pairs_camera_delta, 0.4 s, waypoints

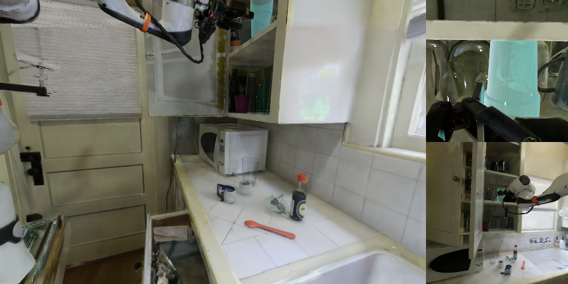R 135 -466 671, 94 7 33, -31 -19 93, 89. Camera 386, 1 -98 -19

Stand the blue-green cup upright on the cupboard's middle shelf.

position x=-46 y=+8 z=-21 rotation rx=+0.2 ry=+0.3 rz=+0.2 grip=-1
